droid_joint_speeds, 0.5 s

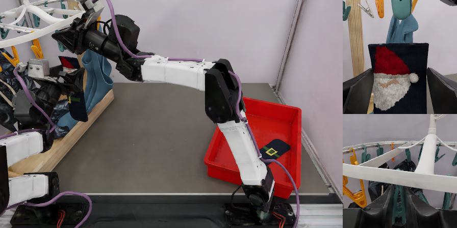R joints 61 119 114 27 -12 0, 280 266 447, 26 89 37, 95 -30 6, 13. L joints 2 44 14 63 16 -10, 293 262 332, 82 -25 52, -29 -96 1, 69. Camera -462 -50 712, 81 0 -59, 0 -100 0

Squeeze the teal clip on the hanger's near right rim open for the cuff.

[0.00, 0.00, 0.00, -0.02, 0.00, 0.01, 0.93, 0.00, 0.01, -0.01, 0.03, 0.01, 0.00, 0.36]
